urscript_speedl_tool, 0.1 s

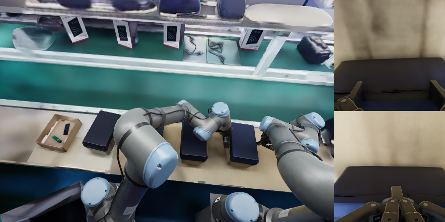R 540 919 419, -37 93 6, -16 0 -99, 0. L 370 934 447, 37 93 -6, 16 0 99, 88. Camera 1022, 1 82 57, 100 -2 0

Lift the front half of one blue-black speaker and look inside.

speedl(in_tool([0.029, 0.003, 0.007, 0.00, 0.00, 0.00]), a=5) # right
rq_move(255) # right
speedl(in_tool([0.030, -0.002, 0.006, 0.00, 0.00, 0.00]), a=5) # left
rq_move(0) # left
